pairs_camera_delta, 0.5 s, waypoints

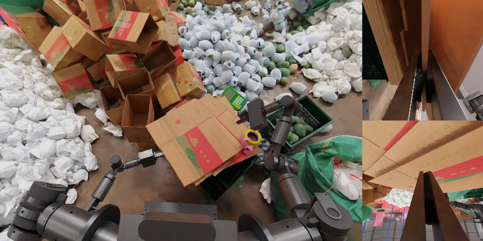R 347 11 1282, -63 37 69, -3 87 -49, 0. L -94 207 1360, 95 -27 16, 1 -49 -87, 3. Camera 2031, 1 -49 -87

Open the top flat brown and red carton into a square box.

R: position x=+0 y=+0 z=+0 rotation rx=+0.8 ry=+0.1 rz=-0.1 | L: position x=+2 y=-35 z=-59 rotation rx=-0.2 ry=-0.1 rz=-0.1 grip=-3
